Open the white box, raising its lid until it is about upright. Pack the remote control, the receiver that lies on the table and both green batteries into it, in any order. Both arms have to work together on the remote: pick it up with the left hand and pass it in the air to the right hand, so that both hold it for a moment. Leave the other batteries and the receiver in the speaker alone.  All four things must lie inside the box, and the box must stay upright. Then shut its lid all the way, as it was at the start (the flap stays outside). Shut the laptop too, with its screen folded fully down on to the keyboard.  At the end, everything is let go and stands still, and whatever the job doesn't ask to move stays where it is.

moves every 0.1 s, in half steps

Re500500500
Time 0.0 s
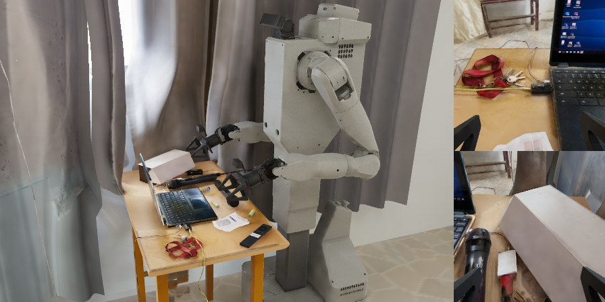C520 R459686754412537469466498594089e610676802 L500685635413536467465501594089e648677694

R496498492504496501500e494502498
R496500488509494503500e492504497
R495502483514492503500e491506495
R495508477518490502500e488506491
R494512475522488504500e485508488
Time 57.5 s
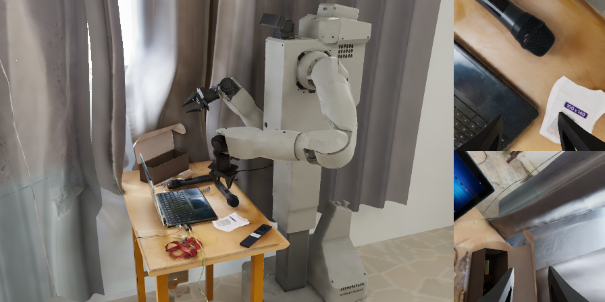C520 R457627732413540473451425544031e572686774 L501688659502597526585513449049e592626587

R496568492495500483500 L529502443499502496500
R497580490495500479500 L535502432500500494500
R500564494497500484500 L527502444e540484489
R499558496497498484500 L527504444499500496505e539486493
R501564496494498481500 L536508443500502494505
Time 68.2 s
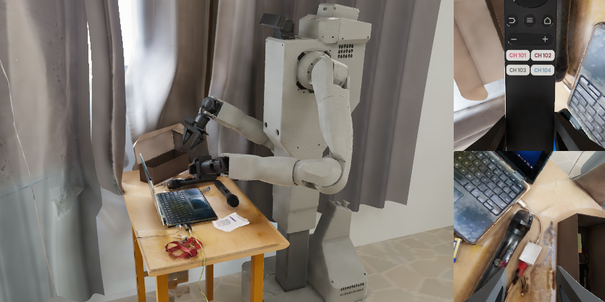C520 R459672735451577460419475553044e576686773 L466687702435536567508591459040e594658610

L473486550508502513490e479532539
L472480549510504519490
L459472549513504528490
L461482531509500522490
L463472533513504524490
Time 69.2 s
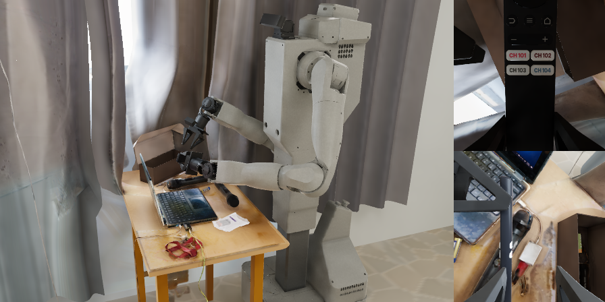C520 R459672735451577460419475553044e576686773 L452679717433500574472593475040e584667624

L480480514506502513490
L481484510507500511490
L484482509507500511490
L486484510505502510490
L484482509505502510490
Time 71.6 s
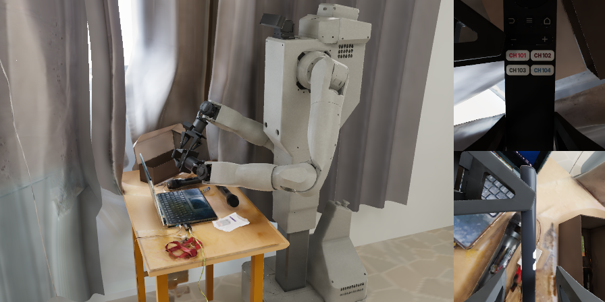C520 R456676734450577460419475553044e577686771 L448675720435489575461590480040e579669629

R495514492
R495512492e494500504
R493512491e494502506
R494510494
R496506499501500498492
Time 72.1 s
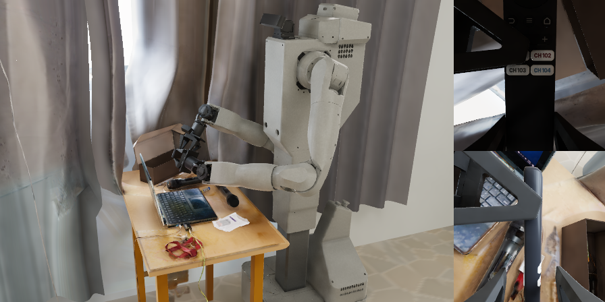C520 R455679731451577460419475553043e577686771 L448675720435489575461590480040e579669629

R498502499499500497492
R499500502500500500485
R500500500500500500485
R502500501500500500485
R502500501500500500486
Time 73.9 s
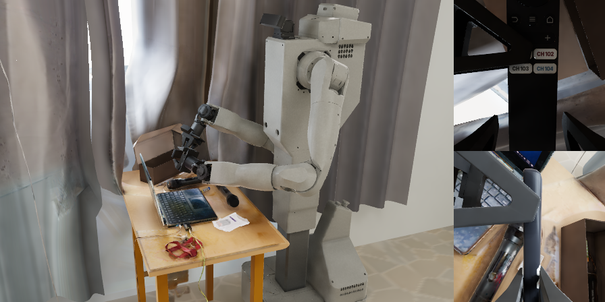C520 R454679732451577460419476553013e576686771 L448675720435488575461590481057e579669629

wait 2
L516500480
L531498462
R491504512504502499490 L542496443501498496500
R480508531513504500490 L544500431503496492500
R472510543517506500490 L527498442503496486500
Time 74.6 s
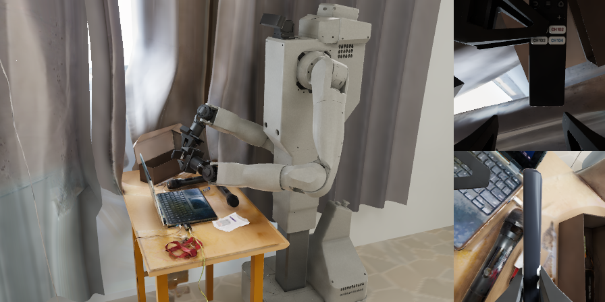C520 R453681735451580464419474552013e574686773 L454673711434489574464591482057e586666622

R466508547519506500490 L512500455502494482500
R463510550520506499490 L497492454505490474493
R459512555522506497490e461500503 L493486455506490470493
R451510559524508498490e458498487 L492482452507488469491
R449508547522510499490 L490486445506488466495
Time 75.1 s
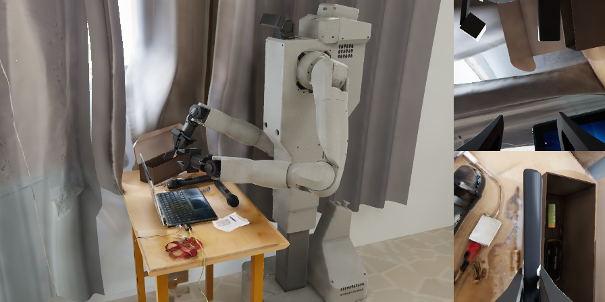C520 R444684749450585484422465552013e566687777 L453670701426501568487598484048e590663617

R452510534518508498490 L488486445506488466493
R450512537518508496490e455494477 L490486450506488466500
R450514537516510497490e462494463 L488484451508486467494
R456514522511508498490 L485478448507486469500
R465526509508504496490 L485480446507488469493
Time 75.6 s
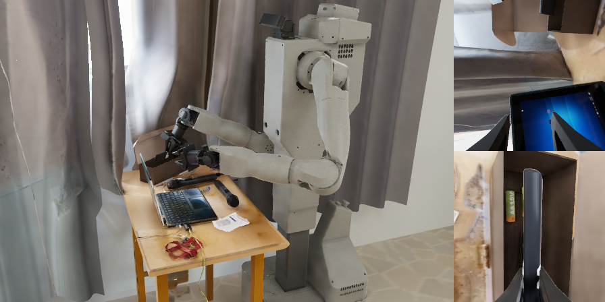C520 R432689757453588500425460552013e555686773 L449667688423524560525597493036e590659612

R465534519508504496490e479494475 L485480446507488469495
R468544523503502497490e486496474 L484482445505486468493e487488489
R474550514499502496490 L485480448505486468500e484488492
R483552500496498494490 L486480450507486469493
R483548507 L484480450507486469500
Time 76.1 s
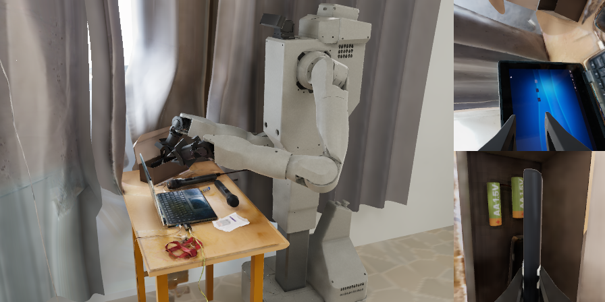C520 R426701762456590503424461552013e552685771 L446664675428544553554584503025e586656609

R484538509497500497490 L482480449507486469493
R487534506 L481478446507486469500
R492516499 L481478446507486469494
R494502498 L480478448508486467500
R497498497500500500514 L480476448508486467493
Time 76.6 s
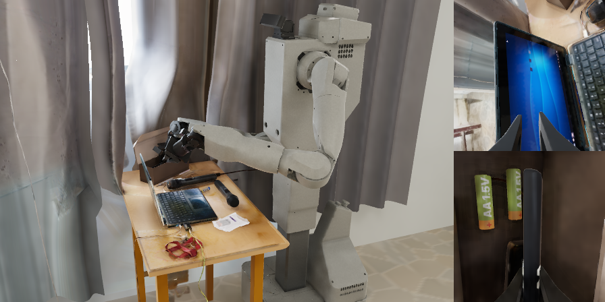C520 R424706764457590502424463553013e552685771 L443661663438561549575565514015e579651607

R497498497500500500511 L480474450507486469495
R499498497500500500509 L478474449506486470495
L478478449507486469500
L469484455507488475500
L459488460505490481500
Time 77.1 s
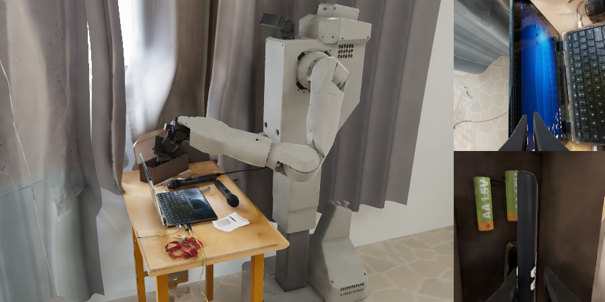C520 R424706764457590502424463553023e551685770 L437656649452575546588539527006e566644606

L448502468504494484500
L437510473504498489500
L447508481503498492500
L450512486
Re498502510 L451518489501500496500
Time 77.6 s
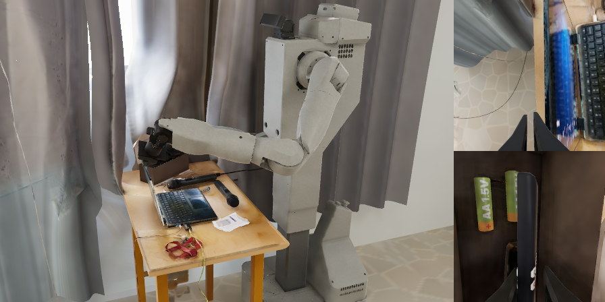C520 R424706764457590502424463553023e551685770 L425660643458578547590531531006e554641611

Re498502510 L463518491
L480522497501502496500
L490526498501502496500
L492532497502500494500
L496520501
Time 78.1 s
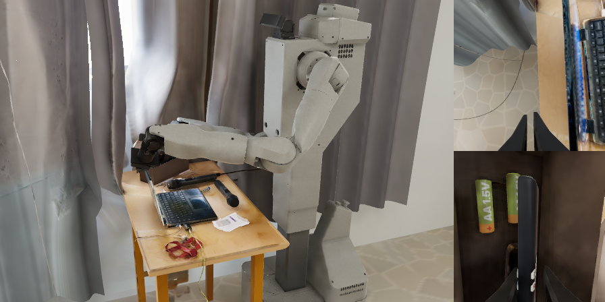C520 R423706763457590502424462553023e551685771 L420665642461578548591527531006e548640614

L499518502
L502516501501500498500
L503518499
L504520501
L504522501499500496500
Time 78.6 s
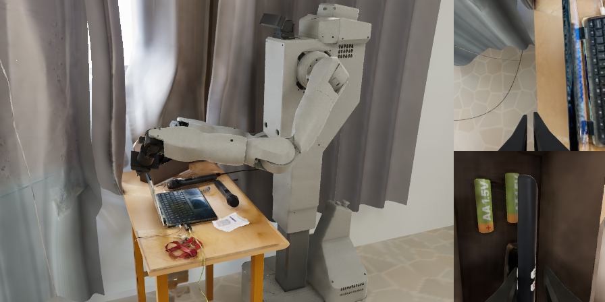C520 R423706763457590502424462553023e551685771 L420668642462579548592526531006e548641615

L504522501
L502514501
L500508500
L501504498
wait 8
R506478494 L519500507
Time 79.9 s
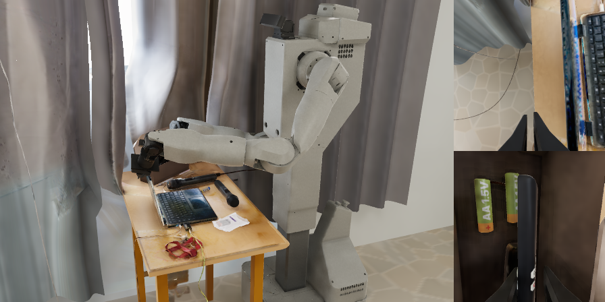C520 R424706763458591502424463553023e551685771 L421670643463579548592525531006e549641615

R515456488501500503500 L536500513
R520436486502500507500 L548502515
R523422485501500509500 L549504505498498499500
R519442490502500507500 L544508503
R529450489498498506500e523502485 L554512509496500494500
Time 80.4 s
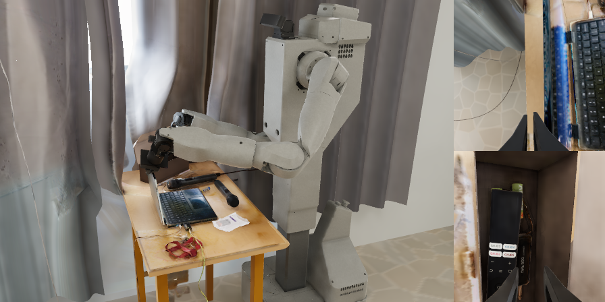C520 R428693760455589503425460552023e553685771 L428668647460578547591528531006e557644612

R545448488494496506500e535502485 L569512516496500492500
R534462489494496504500 L556516510498500493500
R539476491492494505500 L560518511497500490500
R550476492487490506500 L569516514495498490500
R550478497490492505500 L569518514495500490500
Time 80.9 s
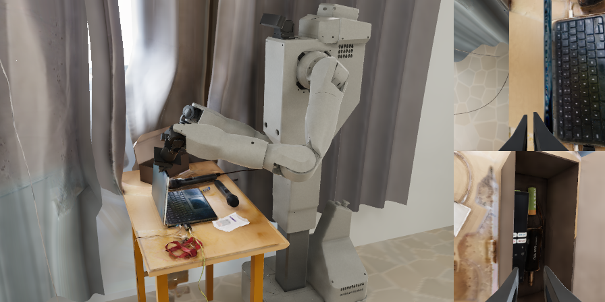C520 R438686758451587494424461551023e561686771 L441668651461581544591527531005e566646607

R540480500495496507500 L569522514496500492500
R537474498497496509500 L572522518496500492500
R530474500497496509500e530504530 L567524514496500492500
R519476505503496510500e521504537 L565528513496500492500
R512474513510500512500 L566530517496500492500
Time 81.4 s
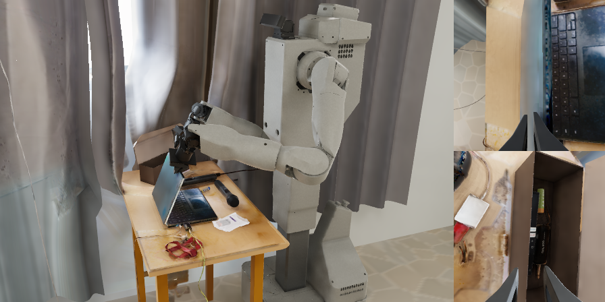C520 R445681758446584491424457549023e569686775 L455671655463583541592525531005e577647604

R505470515510502512500 L559530513496500492500
R504468508512500513507 L558536515495498492500
R500464513517502517507 L562540516494498494500
R499468515515502516500 L557538514496500492500
R500466513515504516500 L557548514497500490500
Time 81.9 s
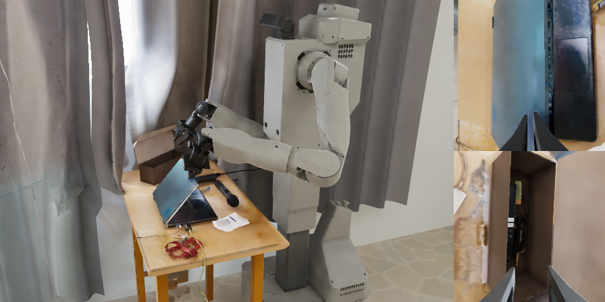C520 R444675760437577503431442544029e571687778 L468679659466586538592523531005e587648602

R498460516521504518500 L554550515496498494500
R500464513517502517500 L545546512496498494500e536514507
R499464515517504517500e511500500 L548556513497500490500
R498460518521506518500e512500496 L546560514496500492500
R499464508515502516500 L535550508496498494500
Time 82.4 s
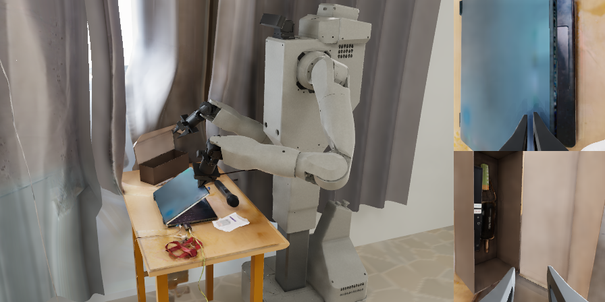C520 R443668764428566518442427536029e573687780 L476689661468588534593521531005e594651603

R499466508515502516505 L535556510496498494500
R500462517519504518505 L531562507494498494500
R500466513516504514500 L528554506496500494500
R500470511512502513500e508500495 L521552506498500495500
R498472510512502513500e510500491 L512548502497498497500
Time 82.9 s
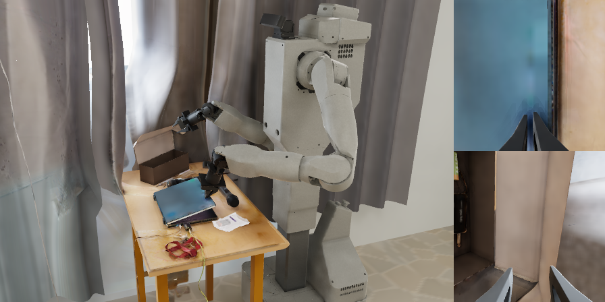C520 R442660767420553529453415525033e574687781 L483703663471591530593519531005e598653605

R502476507511502510500 L510544502497498497500
R503478503510502508500 L511536506498500495500
R503482503506502506500 L507524505
R501486503504500506500 L503518503e503514514
R501486504504500506500 L502516501e503514514
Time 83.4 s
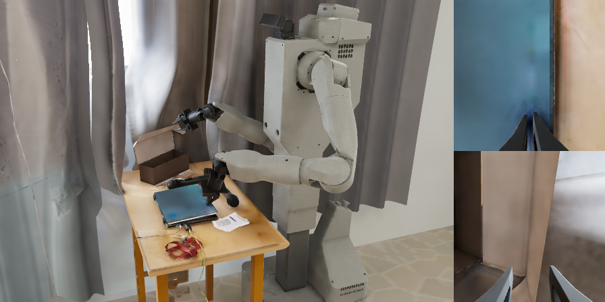C520 R442658768418547533458412520033e575687781 L484710663473592528593518531005e599655607

R502486505505502504500 L505520504499498497500
R503486503503502503500e505500491 L505520504
R502486501502500505500 L502516505
R501488503502500505500 L501516503
R503490503 L501514503
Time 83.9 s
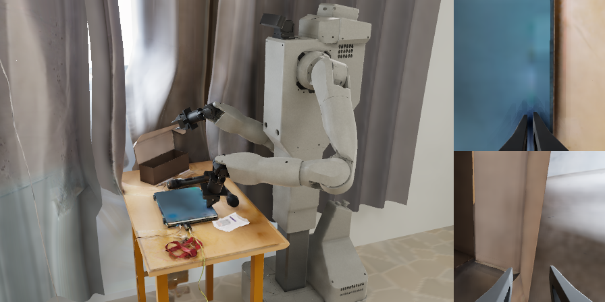C520 R442656768417544535460410518033e575686781 L485713663473593527593518531006e600657608

R504492501 L502512501
R502492501 L502510501
R502492501 L501510503
R502492501 L502510501
R502492501 L502510501
R502494501 L502512501
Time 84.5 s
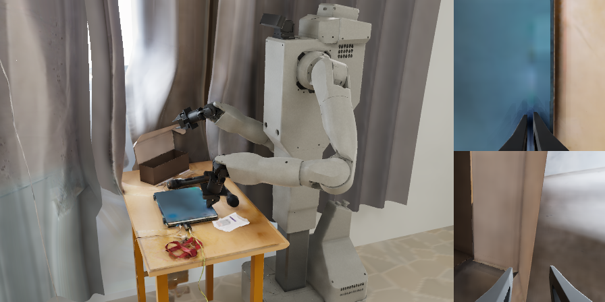C520 R442655769417543535461410518033e575686781 L485713663473593527593518531006e599657608

L502510501
L502510501
L502510501
L502510501
L502510501
L501510503
L502512501
R483510507501502498500 L502488501
R465518515499504496500 L502466501
R452526521498506495500 L508444490503502499517
R444528520498506495500 L512430483506506502517
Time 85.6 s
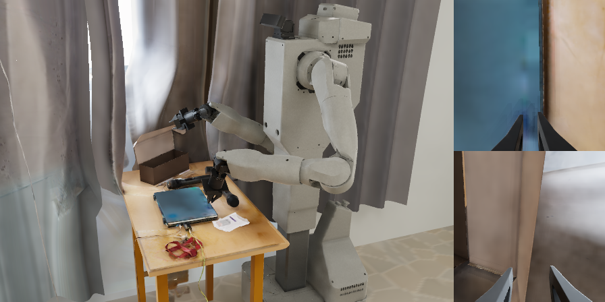C520 R437658772419545537460410519033e571687780 L486707665475592530594516530017e600655607

R454528515498504495500 L517432457511508506540
R461524514499504496500e473500482 L530444453515512505540
R476516508e483498481 L530472464510508502530
R493520495498502499496 L531486473507508498536
R509524486 L525478479510508502528
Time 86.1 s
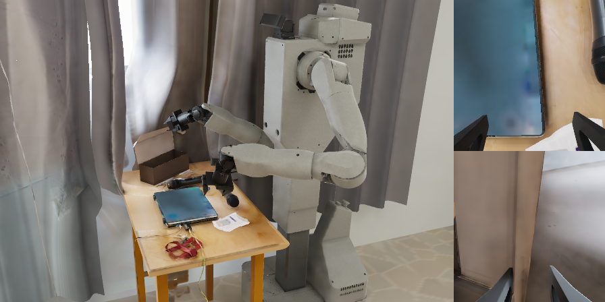C520 R431660774419545539460411520031e568687779 L491695657474587542595517524082e607648600

R521532482503498503495 L514482484506504502514
R531536479506496506500 L508496484
R542542473508494513500 L505502498
R547544470508492518500e592492510
R551558470509492516500e598486506
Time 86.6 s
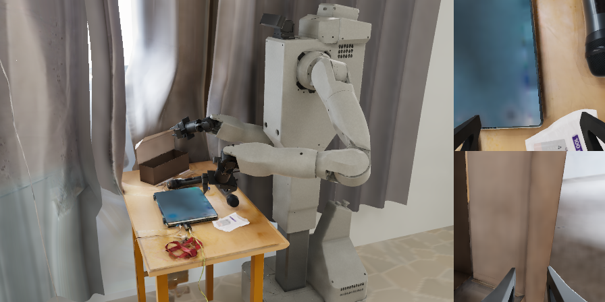C520 R439665767412529537474404512027e582686781 L492694654473587542596518523089e610645598

R551566470507492515500
R546574468507492511500
R542580477506494506500e569482497
R536580483503496503500e559484483
R535584481500498500500
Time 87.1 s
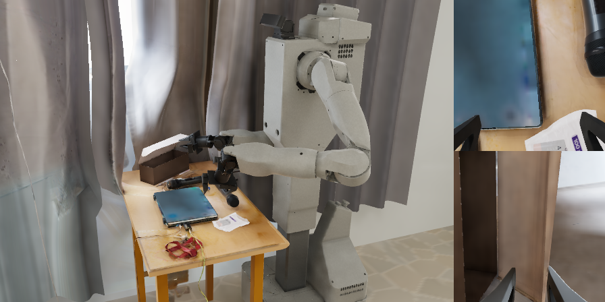C520 R448676762407516533486401506027e599682782 L492694655473587542596518523089e610645598

R526584480500498494506
R521580488501500492506
R508560495496502488520
R501546498493502483517
R492538504493500478533
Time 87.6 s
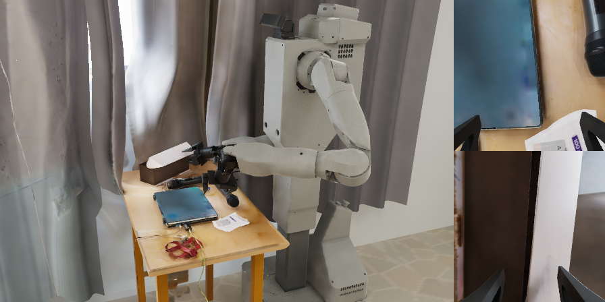C520 R453693758409527531475404509053e603681780 L492694655473587542596518523089e610645598

R485536505494500476526
R485524505494500481524
R489512502496500488512
R512500496498500493510
R529486491498500493506
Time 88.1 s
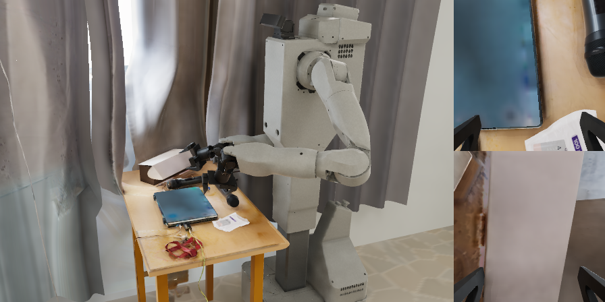C520 R452697758413540530462408513085e601681780 L492694655473587542596518523089e610645598

R534466489496496494505
R535456491495492496500
R525450496496486499500
R517452500497484501500
R509458503497488501500
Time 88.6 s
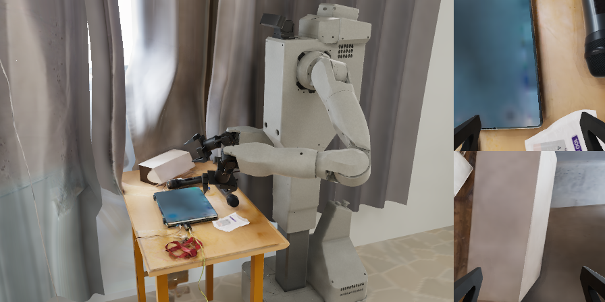C520 R458686756412542520459409512088e605680785 L492694655473587542596518523089e610645598

R508470503498490499500
R504480501498492499500e495500530
R503484503498494499500e495500530
R503486503498494499500
R504484501
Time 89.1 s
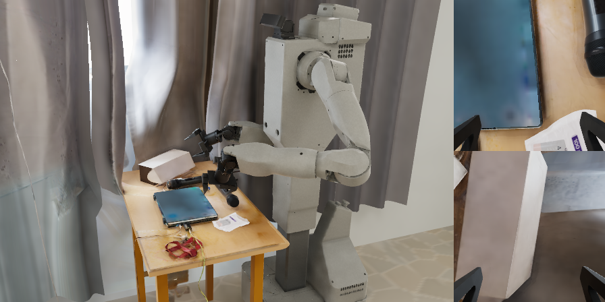C520 R459681756411543513458410511088e605680791 L492694655473587542596518523089e610645598

R504486499498496499500
R504488499498496499500
R504488501498494499500
R504492501
R501496504
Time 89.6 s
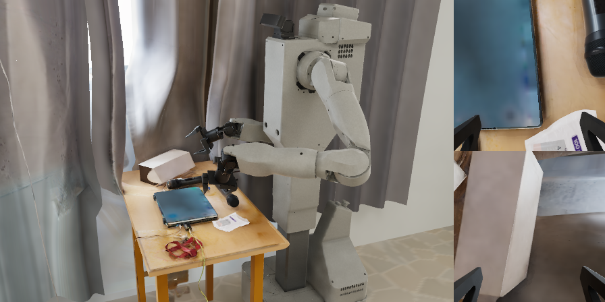C520 R460678756410543509458410510088e606679793 L492694655473587542596518523089e610645598

hold
hold
hold
hold
hold
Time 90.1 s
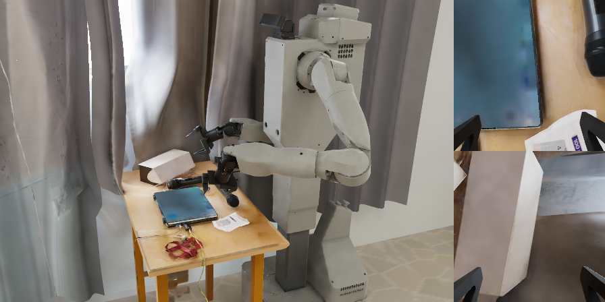C520 R460678756410543509458410510088e606679793 L492694655473587542596518523089e610645598

hold
hold
hold
hold
hold
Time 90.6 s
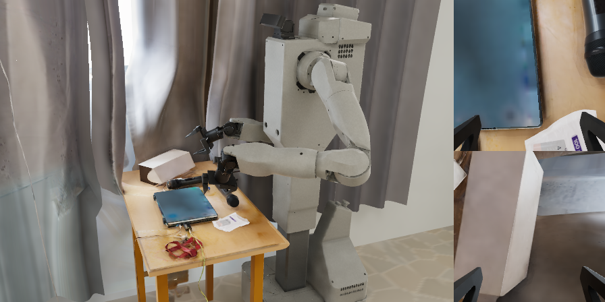C520 R460678756410543509457410510088e606679794 L492694655473587542596518523089e610645598

hold
hold
hold
hold
hold
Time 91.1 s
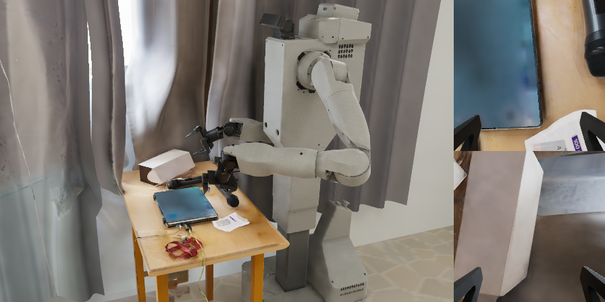C520 R460678756410543509457410510088e606679794 L492694655473587542596518523089e610645598

done
